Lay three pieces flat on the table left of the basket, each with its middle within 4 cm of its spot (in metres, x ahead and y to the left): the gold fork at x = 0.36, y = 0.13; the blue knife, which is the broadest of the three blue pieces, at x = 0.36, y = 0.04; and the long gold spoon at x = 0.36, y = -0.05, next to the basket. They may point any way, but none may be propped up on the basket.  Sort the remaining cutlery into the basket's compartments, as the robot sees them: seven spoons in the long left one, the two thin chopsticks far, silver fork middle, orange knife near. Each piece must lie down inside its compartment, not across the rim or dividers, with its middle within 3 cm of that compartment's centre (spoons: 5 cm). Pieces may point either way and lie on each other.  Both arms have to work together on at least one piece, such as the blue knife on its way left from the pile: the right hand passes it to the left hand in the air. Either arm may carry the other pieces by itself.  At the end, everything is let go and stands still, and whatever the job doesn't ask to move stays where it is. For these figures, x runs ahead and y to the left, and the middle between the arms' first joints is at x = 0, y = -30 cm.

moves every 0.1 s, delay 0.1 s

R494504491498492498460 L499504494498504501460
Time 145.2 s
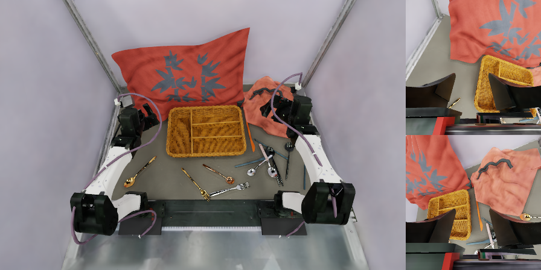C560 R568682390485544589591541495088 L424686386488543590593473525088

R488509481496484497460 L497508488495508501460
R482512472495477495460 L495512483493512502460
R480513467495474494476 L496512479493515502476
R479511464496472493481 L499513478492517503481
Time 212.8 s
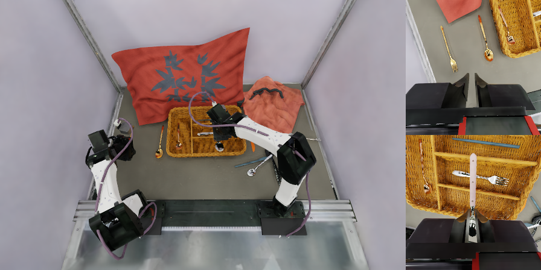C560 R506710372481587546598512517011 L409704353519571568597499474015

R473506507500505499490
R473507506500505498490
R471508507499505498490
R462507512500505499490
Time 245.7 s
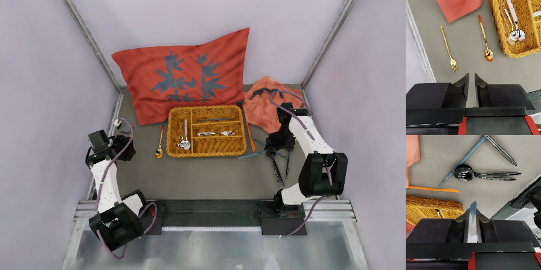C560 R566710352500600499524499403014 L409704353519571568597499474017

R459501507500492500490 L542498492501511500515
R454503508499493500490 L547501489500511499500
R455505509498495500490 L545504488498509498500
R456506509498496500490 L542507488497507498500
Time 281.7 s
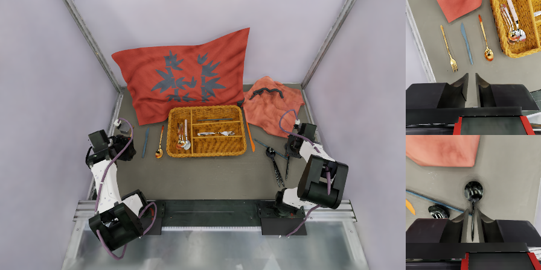C560 R598732359512588547597501475020 L409704353518571568597499475018

R501504502
R501502502
R501501501
hold
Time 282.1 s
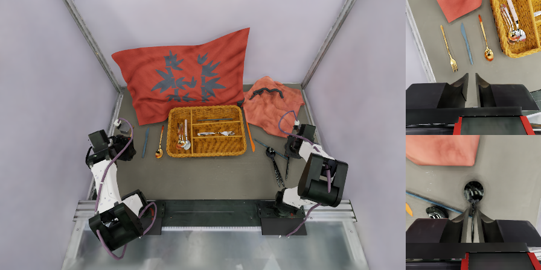C560 R598734359512588547597501475020 L409704353518571568597499475018

hold
hold
hold
hold
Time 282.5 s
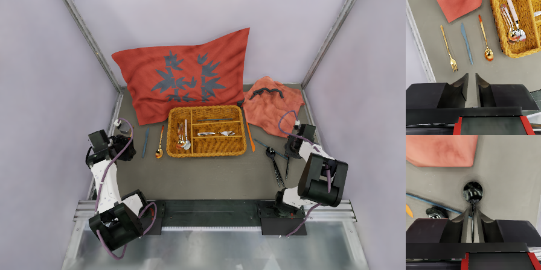C560 R599734359513587547596500473020 L409704353518571568597499475018

hold
hold
hold
R500500500500499500480
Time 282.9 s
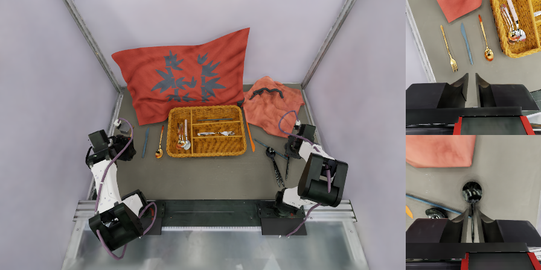C560 R599734359513587547596500472020 L409704353518571568597499475018

R500500500500499500480
R500500500500499500489
R499500500500499500493
R499500500500499500493
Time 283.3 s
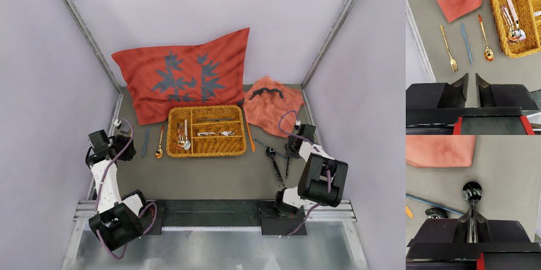C560 R599734359513587547596500472007 L409704353518571568597499475018

R500500500500499500493
R500476500
R500453500
R499430501
R501413504
R500435500
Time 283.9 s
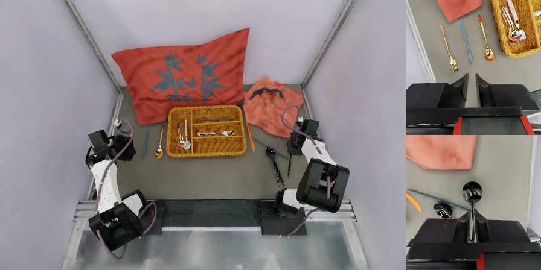C560 R600718362514586549596500472007 L409704353518571568597499475018

R497467491
R494493486495499502493
R495498488495499502493
R498495495
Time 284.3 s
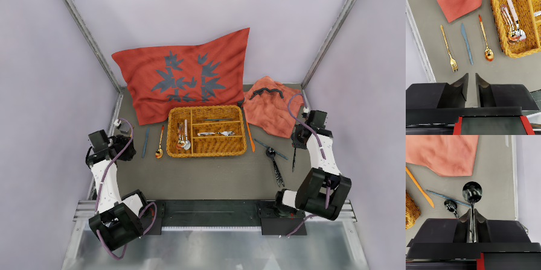C560 R599711361514587548596500472007 L409704353518571568597499475018

R499494498
R500493500
R500492503
R501492504
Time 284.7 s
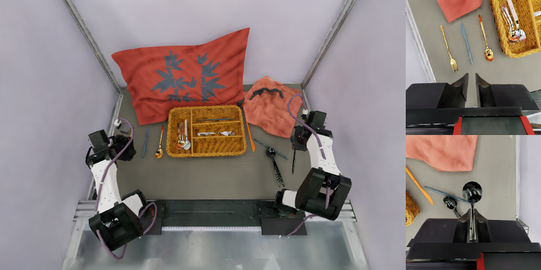C560 R599712358513589545596500472007 L409704353518571568597499475018

R501493505503500499493
R501495503
R500497502
R501498502
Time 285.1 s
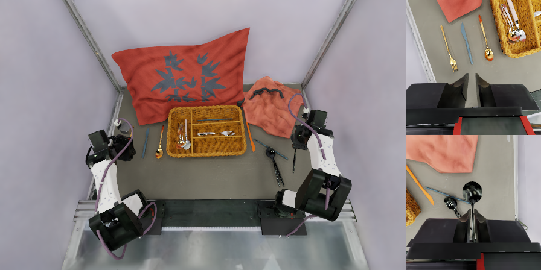C560 R599710359513588546596500472007 L409704353518571568597499475018

R501499501
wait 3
R485500505501499502493
R471501509501498503493
R458501512501497504493
R465501510501499504493
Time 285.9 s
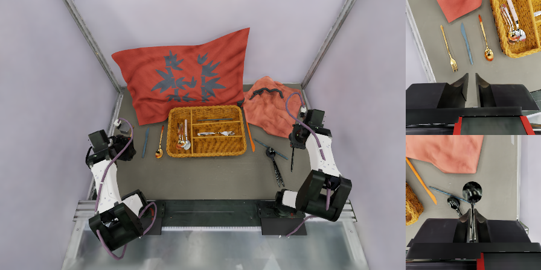C560 R594710361510588547597502476007 L409704353518571568597499475018

R468501509501502504493
R469501510501503504493
R462502512501503504493
R468502512501502503493
